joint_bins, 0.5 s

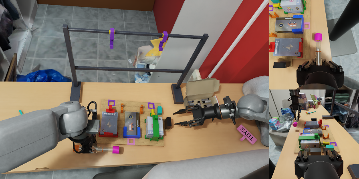R joints 41 11 -112 111 54 12 -34, 348 -128 79, 14 83 -53, 99 -17 0, 51. L joints 119 18 -57 -126 -23 26 44, 265 236 43, -5 -26 -96, -99 17 0, 21. Camera 15 232 873, 53 -20 -83, -16 -98 14

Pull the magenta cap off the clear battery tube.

128 128 128 128 128 128 128 142 145 138 103 142 69 107 108 23
